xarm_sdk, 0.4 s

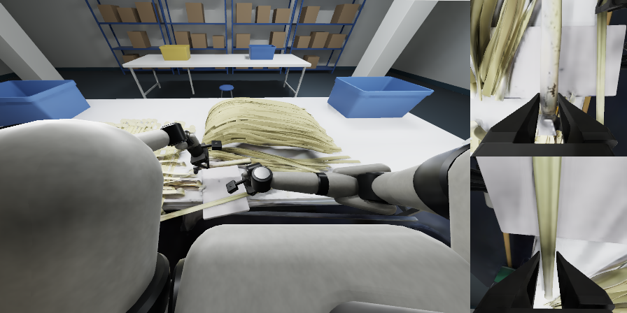R 381 -19 31, 1 -10 -99, 96 29 -2, 28. L 478 193 111, 5 -30 -95, -98 -18 0, 31. Base. Camera 66 62 586, 70 0 -71, 0 -100 0
right.set_servo_cartesian([381.3, -19.4, 30.7, -178.8, 5.7, 106.7])
right.set_gripper_position(262)
left.set_servo_cartesian([478.0, 193.4, 111.0, 179.9, -17.5, -79.9])
left.set_gripper_position(289)
base.move(0.0, 0.0, 0.0)

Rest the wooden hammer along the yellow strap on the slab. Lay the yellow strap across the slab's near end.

right.set_servo_cartesian([384.9, -19.2, 31.7, -179.4, 5.6, 106.3])
right.set_gripper_position(471)
left.set_servo_cartesian([477.8, 193.3, 111.0, 179.9, -17.5, -79.9])
left.set_gripper_position(0)
